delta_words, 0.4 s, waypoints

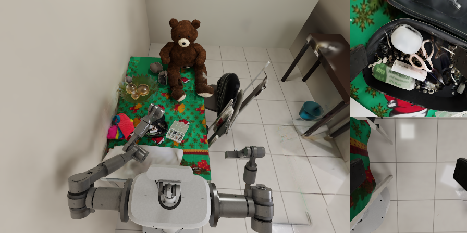R 450 1301 527, 5 96 27, 100 -3 -5, 94. L -182 1313 817, -12 98 16, 81 0 59, 93. Camera 1395, 1 82 57, 100 -2 0

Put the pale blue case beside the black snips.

R right 0 L left 12 up 2 away 5 ccw 3 close 1
